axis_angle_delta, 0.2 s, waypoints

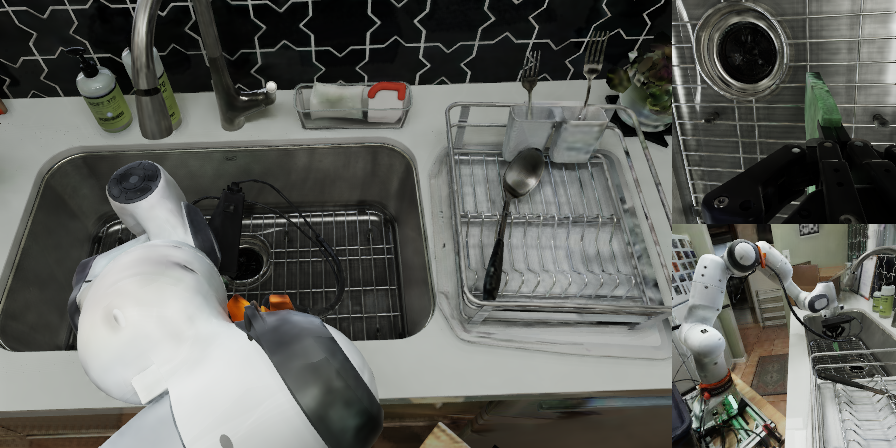R 624 -179 -78, 9 -10 -99, -65 75 -13, 5. Camera 138 -32 778, 37 -38 -85, -74 -67 -2

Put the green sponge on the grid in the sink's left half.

position: 3.8 1.0 -0.9; rotation: -0.09 -0.36 -0.93 1.3; gripper: 0.0
